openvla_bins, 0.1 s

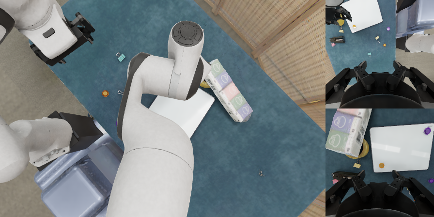R 67 -126 746, 4 12 99, -61 79 -7, 85. L -239 -161 530, -1 10 100, -79 61 -7, 85. Camera 841, 0 -11 -99

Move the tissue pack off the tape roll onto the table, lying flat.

129 128 128 128 128 128 254 128 128 128 128 128 128 255
